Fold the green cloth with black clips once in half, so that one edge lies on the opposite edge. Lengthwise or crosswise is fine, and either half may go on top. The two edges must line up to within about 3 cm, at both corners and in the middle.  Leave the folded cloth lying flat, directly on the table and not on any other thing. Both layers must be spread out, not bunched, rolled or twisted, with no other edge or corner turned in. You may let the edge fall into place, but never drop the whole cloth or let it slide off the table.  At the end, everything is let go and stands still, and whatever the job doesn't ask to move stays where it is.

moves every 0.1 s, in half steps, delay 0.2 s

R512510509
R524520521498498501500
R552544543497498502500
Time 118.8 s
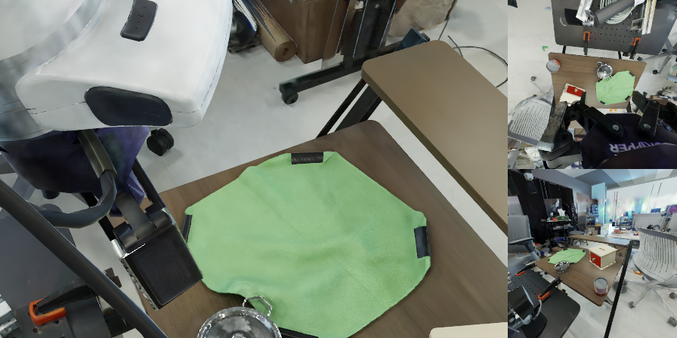C547 R483593315515597517445494583089e358512273

R575562562493496504500
R601584582492496507500
R617598593492496510500
R625610600490496511494
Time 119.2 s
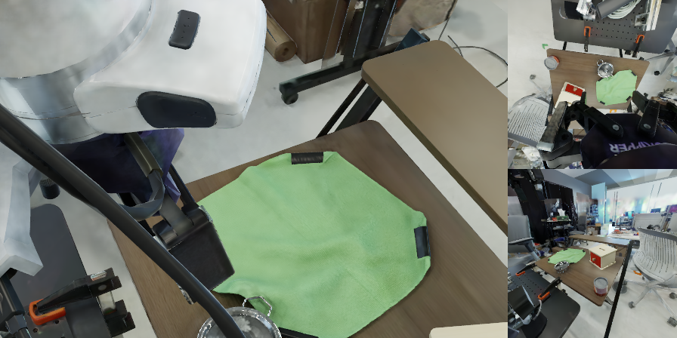C547 R488598319515598516443495582089e366509276

R631616601490498511494
R631622601490498511485
R630624599490498511490
R627628594489496509480
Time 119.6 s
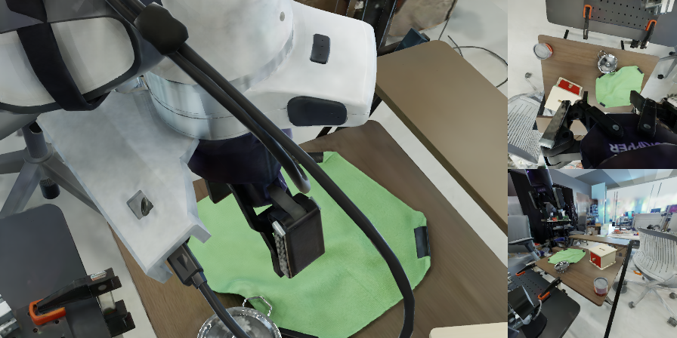C547 R501611330511599512440497580083e388503285

R624630593491496508488
R619636589492496507480
R615642587492496507489
R610650581492494507485
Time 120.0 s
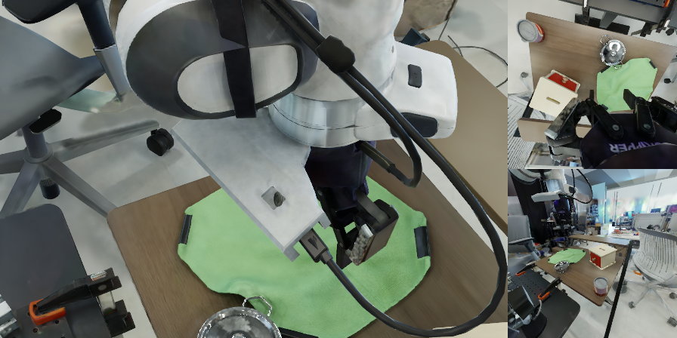C547 R519631345506600506438499579061e418508304

R603656578492494507494
R591658569494494506495
R582658563496496505500
R565646550
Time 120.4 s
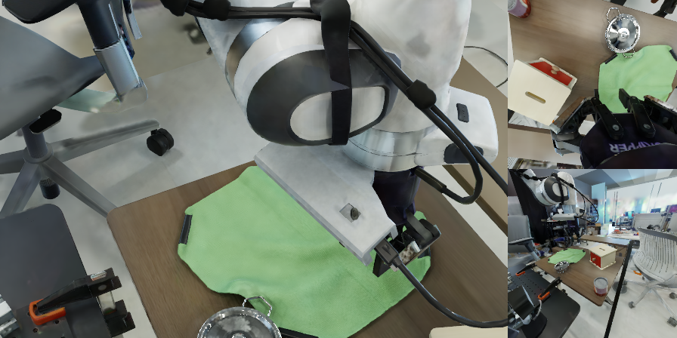C547 R531653355502600501436501577045e438521317

R554632540
R541606529
R531582521
R524556516
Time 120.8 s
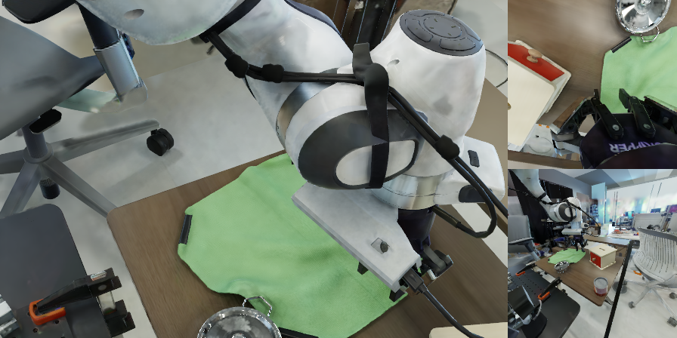C547 R539674361500600498434502575046e450537326

R517536513
R513522511
R511512510
R508506509
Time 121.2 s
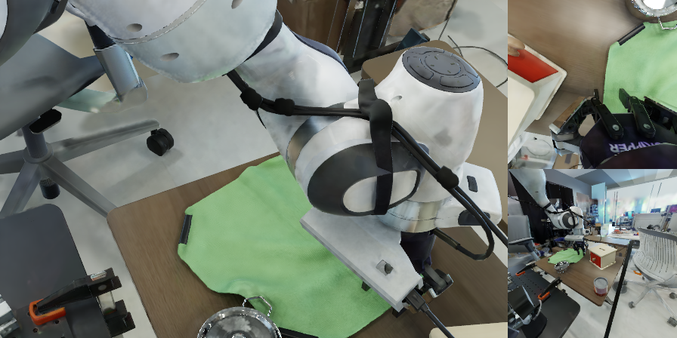C547 R541684362500600497434502575046e455545328

R505504509
R504504507
R504504507
R503504505
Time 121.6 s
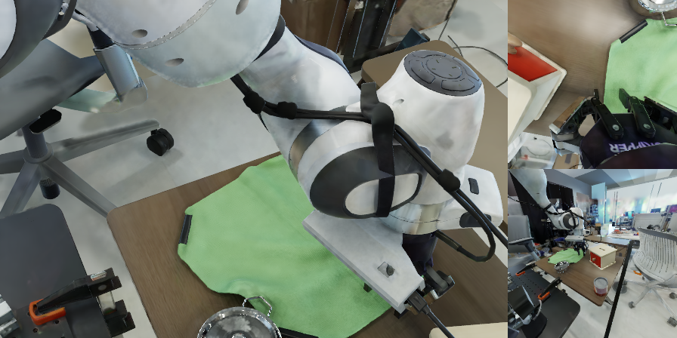C547 R542684362500600498434502575046e455546328

R502502503
hold
hold
hold
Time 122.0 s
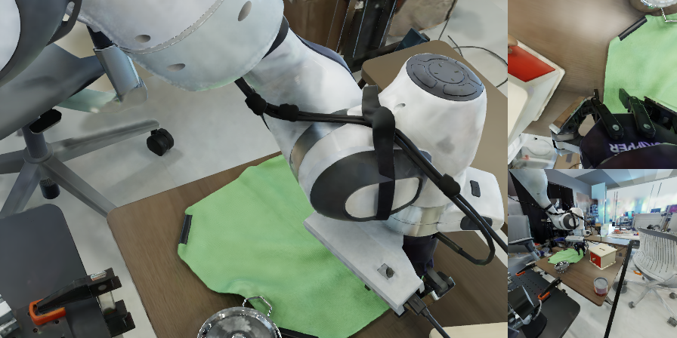C547 R542685363500600500435501576046e456546328

hold
hold
hold
R502506499
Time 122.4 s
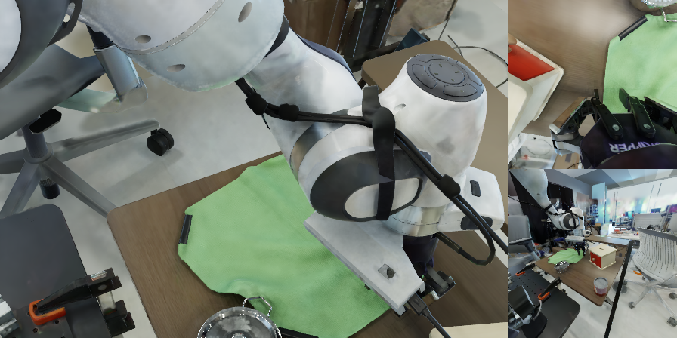C547 R542685363500600500435500576046e456547328

R502512499
R502514499
R504516500
R505518501
R505516501
R505518501
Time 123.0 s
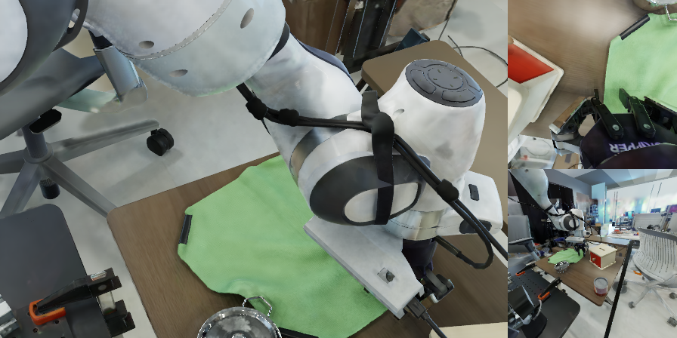C547 R542687363500600500435500576046e456548328

R504518500
R503516501
R503516501
R503518501
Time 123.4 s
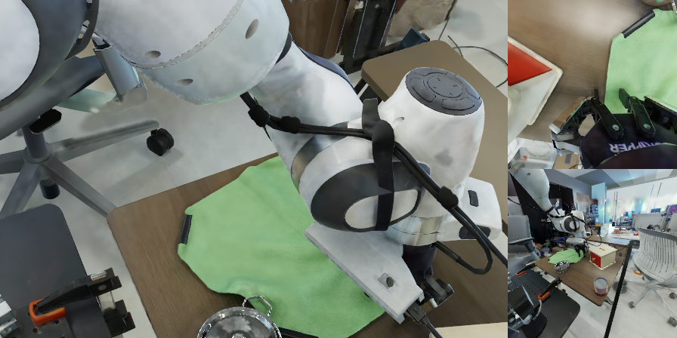C547 R542689363500600500435500576046e457549329

R503518501
R500524500
R500528500
R500500500
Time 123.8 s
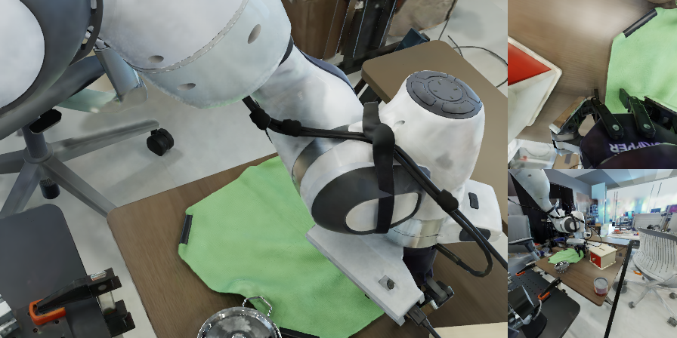C547 R543690363500600500435500576046e457550329

hold
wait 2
R497502499500500500460
R497504499500500500460
R499502498500500500460
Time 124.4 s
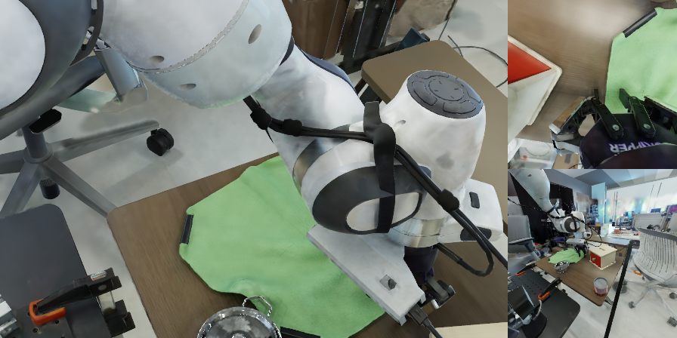C547 R543690363500600500435500576045e457550329

R498504492498500501466
R497506490498500501476
R492508491498500501485
R490508495498500501492
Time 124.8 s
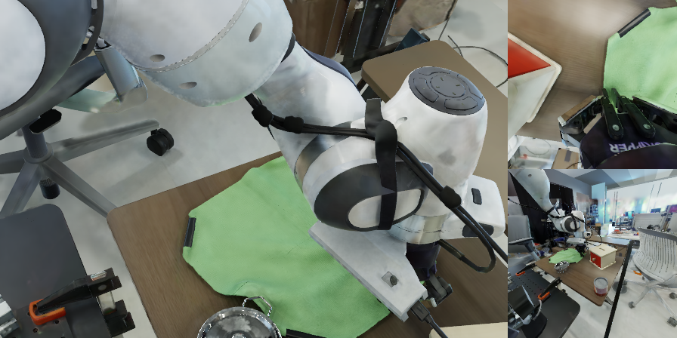C547 R544689364501600501435500576012e457550328

R492506495498500501492
R492506495498500501492
R492506495
R492504495
R492504495
R497494499
R501484502495500503492
R512460512
R520436521
R521400539
R518372550
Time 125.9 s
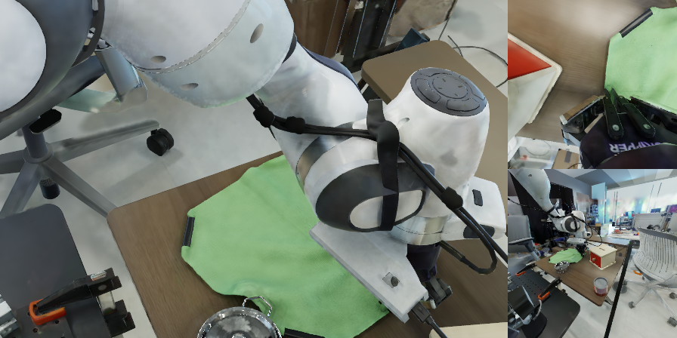C547 R544688364500600501435500576009e457550328

R494352560
R471344564493504500492
R445354571493504500492
R426368575492504498492
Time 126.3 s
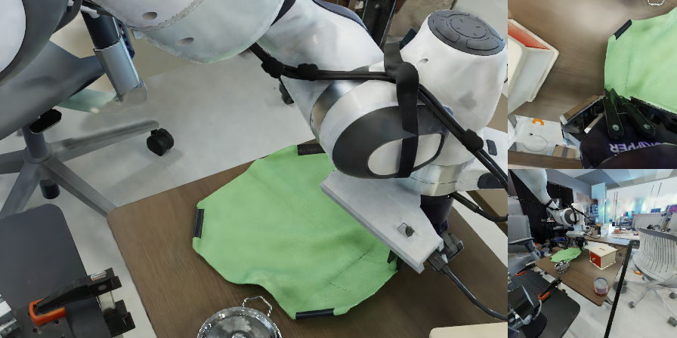C547 R545675373499600502433498575009e454546330

R408392576484504493492
R399412577478506490492
R392438581470506481492
R393458586464506475492
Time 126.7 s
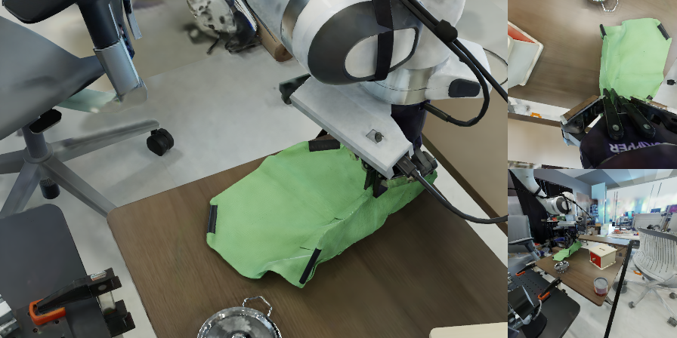C547 R536660389501600501433500574009e446537333

R397486585460506468492
R405506583458508465492
R422534575458508465492
R438558572458508462492
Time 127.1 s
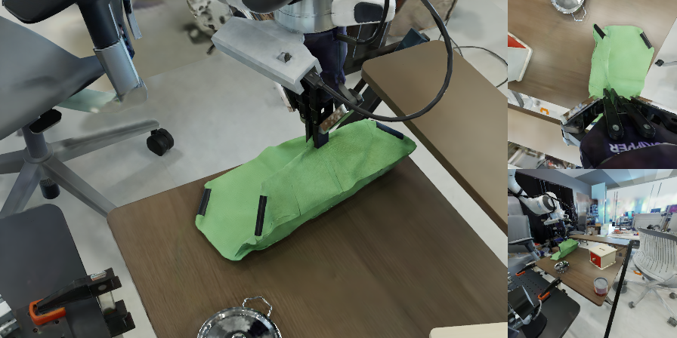C547 R519658405511598486433518572009e434535343

R465576563465506465492
R486586555469506467492
R506582541477506474492
R520572533484506477492
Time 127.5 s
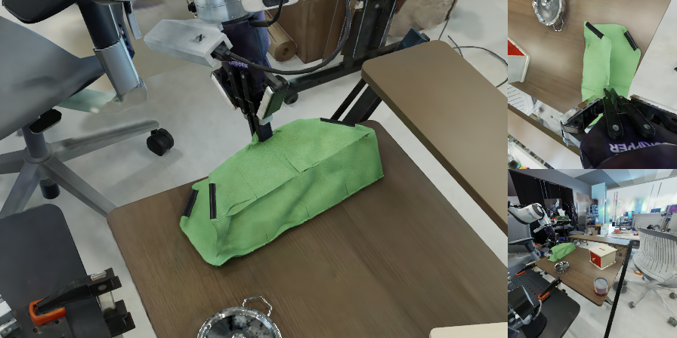C547 R503669417523592469437538568009e425543356

R530552522489506481492
R531534516492506484492
R532512514494504487492
R529498513494504487492
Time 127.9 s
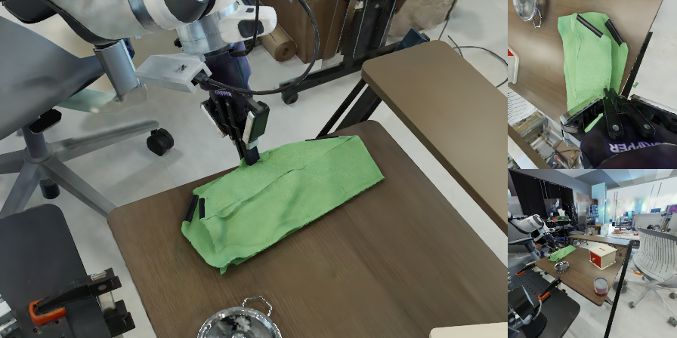C547 R500685420528589463440546565009e424557364

R526484512497504488492
R522482510497504488492
R520482506497504490492
R520482506497504490492
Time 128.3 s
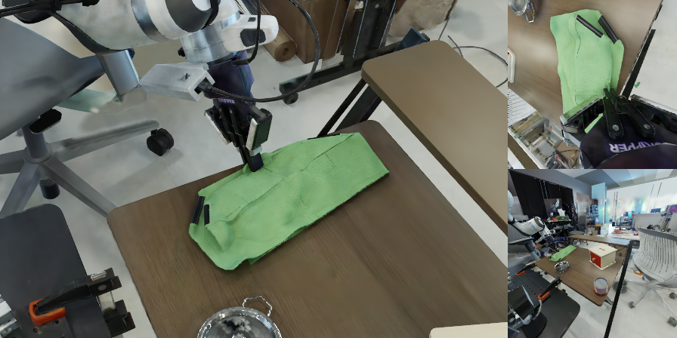C547 R501688421529588462440547565009e424561365

R519482505497504490492
R519482505497504490492
R516484504497504490492
R511486503499504494492
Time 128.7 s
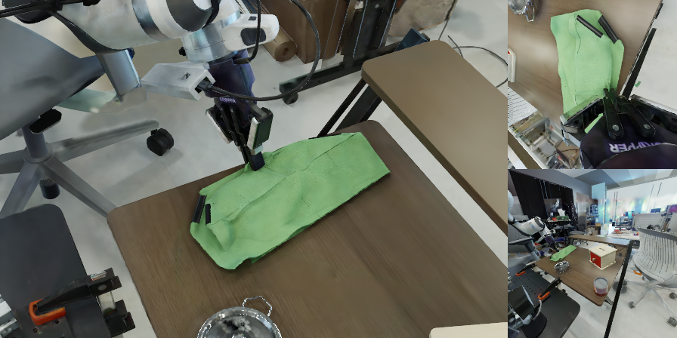C547 R502688421530588462441548565009e424561365

R505490501
R502494499
hold
hold
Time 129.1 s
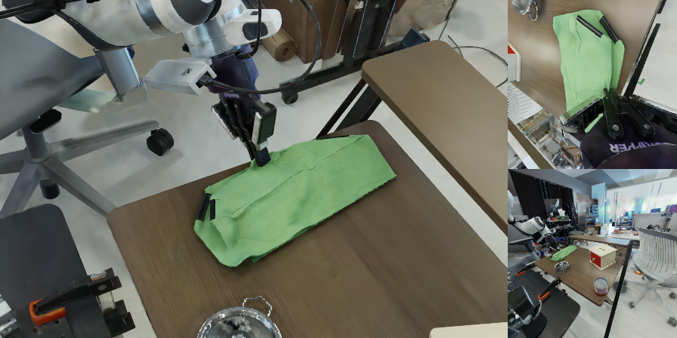C547 R504686422532586461444550566009e424562365

hold
hold
hold
hold
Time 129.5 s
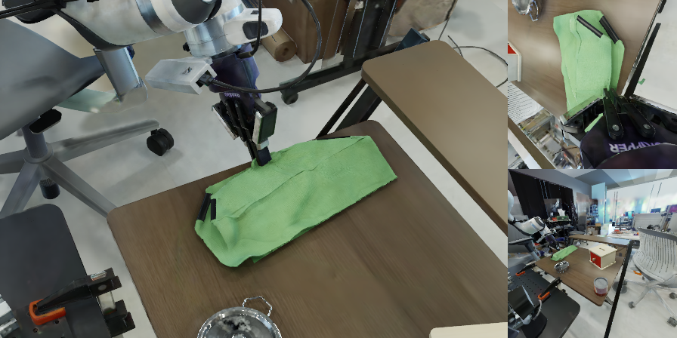C547 R504686422532586461444550566009e424562365

hold
hold
hold
hold
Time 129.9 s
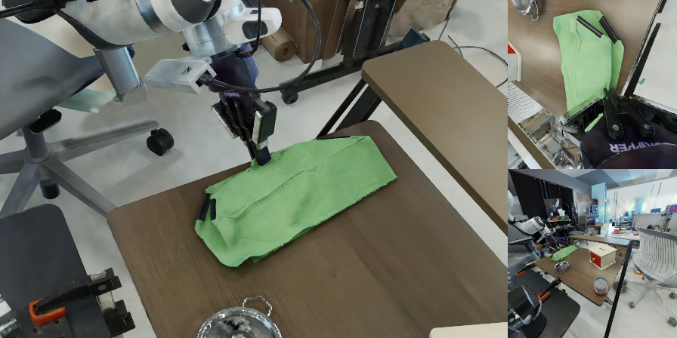C547 R504686422532586461444551566009e424562365

hold
hold
hold
hold
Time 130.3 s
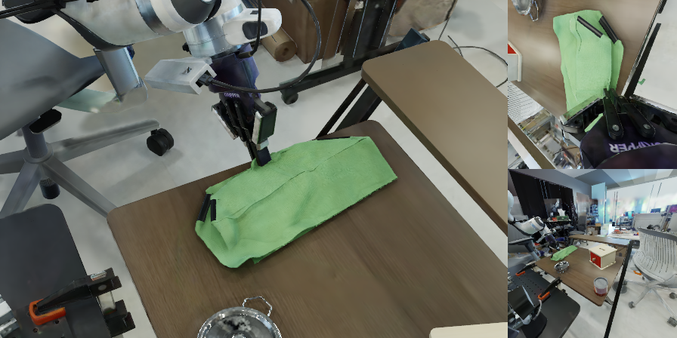C547 R504686422532586461444551566009e424562365

R498496501500500500527
R498496501500500500527
R499488503500500500540
R498482504500500500539
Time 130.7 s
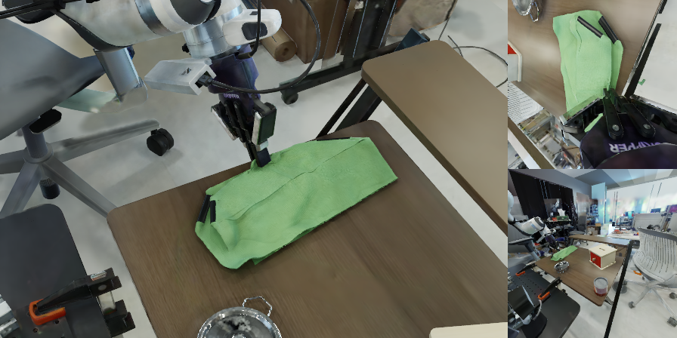C547 R504686422532586461444551566014e424562365

R494446506500500500540
R491412508500500500540
R486376511499500503540
R483354510499500503535
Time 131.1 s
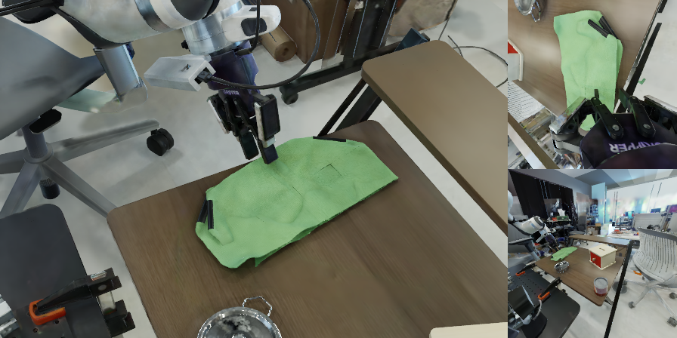C547 R504684422533586461444551566049e423560365

R483370506499498503526
R484396500498496504517
R487442494498494504509
R491474489498494504500
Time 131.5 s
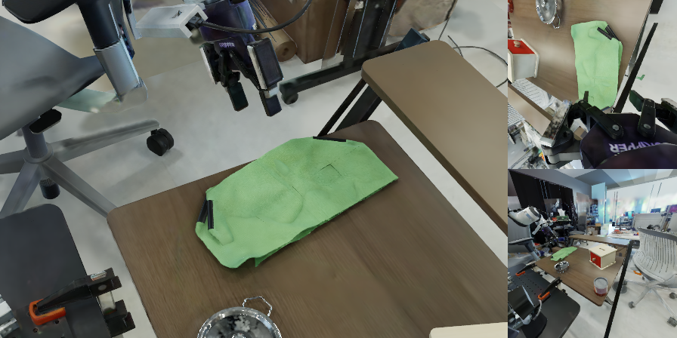C547 R503667426533586461446551567080e421552363

R496494489498494504500
R499500491498494504500
R501498495498494504500
R502494499499494503500
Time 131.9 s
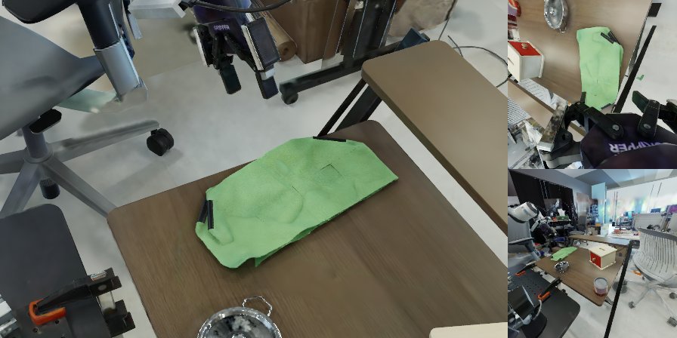C547 R501660425532586460446551567089e420547361

R503494501
R502494499
hold
hold
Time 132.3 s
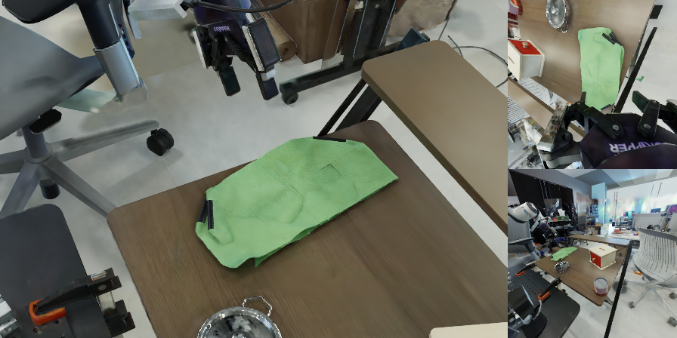C547 R501660425532586460444551565089e420547361

hold
R501504502
R502504503
R502504503
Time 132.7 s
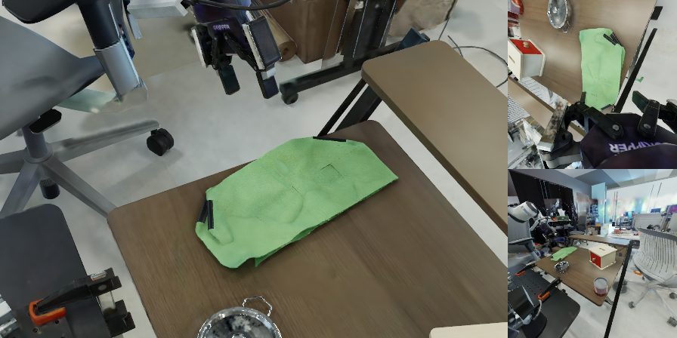C547 R501659424532586460444551565089e420546361

R500504504
R500504504
R500504504
R500504504
R499502503
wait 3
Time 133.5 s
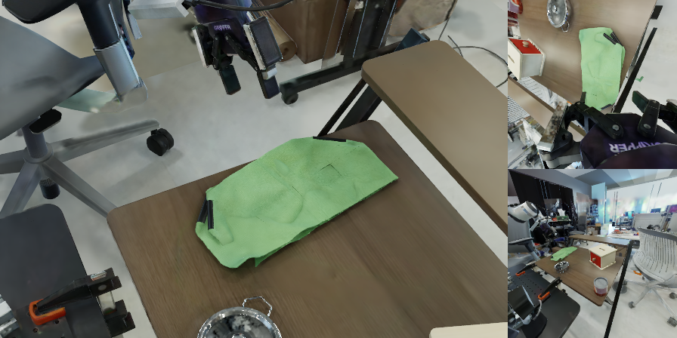C547 R502659424532586461444551565089e420546361

hold
hold
hold
hold
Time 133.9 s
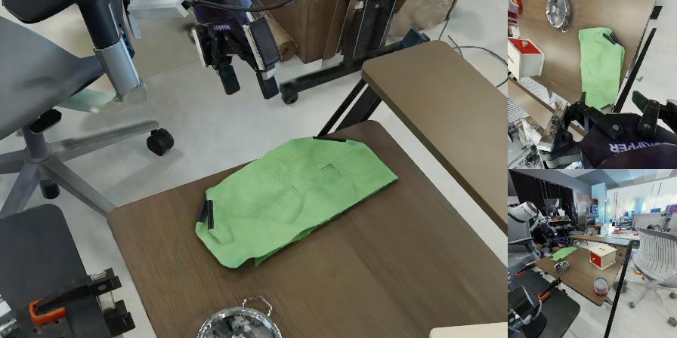C547 R501659425532586461444551565089e420546361

hold
hold
hold
hold
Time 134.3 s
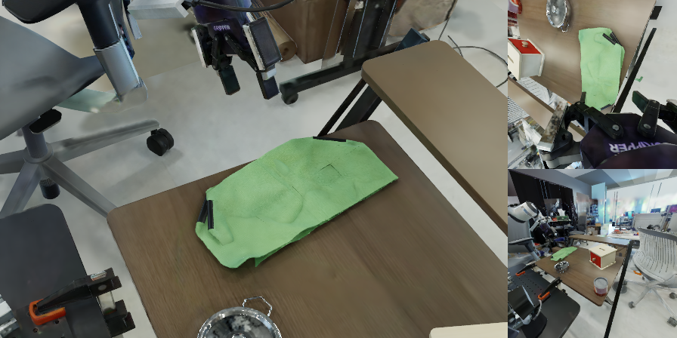C547 R501660424532586461444551565089e420546361

done
